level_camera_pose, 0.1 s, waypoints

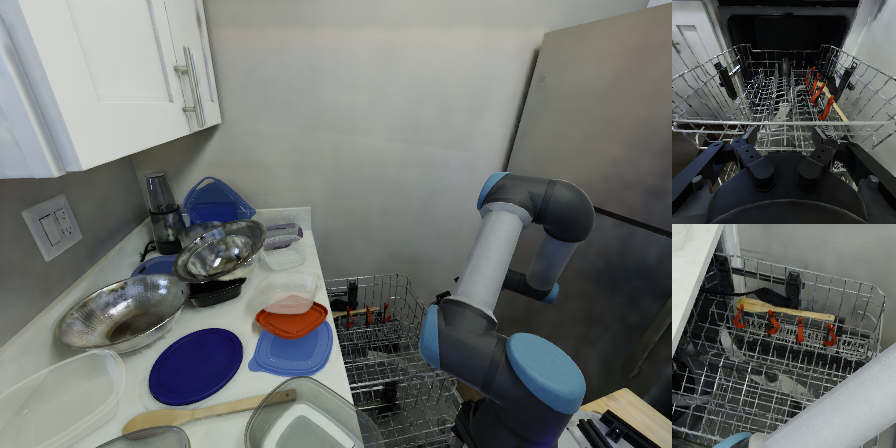R 415 775 830, -85 50 -16, -19 0 98, 85. Camera 540, 0 42 91, 100 -1 0
R604694458415550484481500598085

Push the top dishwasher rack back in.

R600694457415550484481500598085
